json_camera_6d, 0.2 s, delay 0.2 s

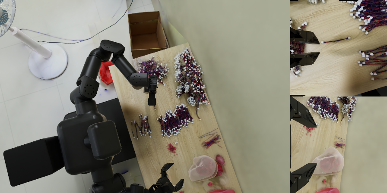R 214 463 1242, 68 -36 64, 53 84 -9, 108. L 33 -33 1378, 1 11 99, -100 -3 1, 26. Camera 1421, 0 -11 -99
{"right": {"position": [0.214, 0.463, 1.242], "rotation": [0.507, -0.395, -0.766, 0.528, 0.845, -0.086], "gripper": 0.108}, "left": {"position": [0.033, -0.033, 1.378], "rotation": [-0.035, 0.993, -0.113, -0.999, -0.034, 0.010], "gripper": 0.026}}

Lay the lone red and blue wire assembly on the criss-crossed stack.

{"right": {"position": [0.214, 0.463, 1.242], "rotation": [0.507, -0.395, -0.766, 0.528, 0.845, -0.086], "gripper": 0.108}, "left": {"position": [0.058, -0.014, 1.412], "rotation": [-0.008, 0.995, -0.103, -1.000, -0.007, 0.008], "gripper": 0.024}}
